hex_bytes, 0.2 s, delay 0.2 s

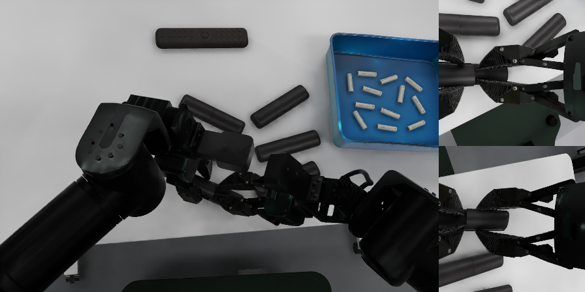R 126 824 193, -67 71 21, 29 -1 96, 13. L 88 824 205, 36 92 -13, -30 -1 -95, 30. Camera 872, 14 94 32, 99 -14 0

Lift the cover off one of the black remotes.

7FC7F4803800800800DB07F9804807800800800C3C
